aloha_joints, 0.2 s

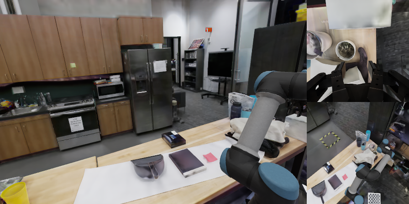R joints -217 -52 59 -98 -84 11, 698 -328 225, 8 7 -99, -74 -66 -10, 46. Camera -549 255 677, 89 34 -30, 34 -94 -6
[-3.788, -0.910, 1.027, -1.706, -1.471, 0.194, 0.54]

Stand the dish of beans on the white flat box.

[-3.768, -0.845, 1.148, -1.892, -1.471, 0.202, 0.54]
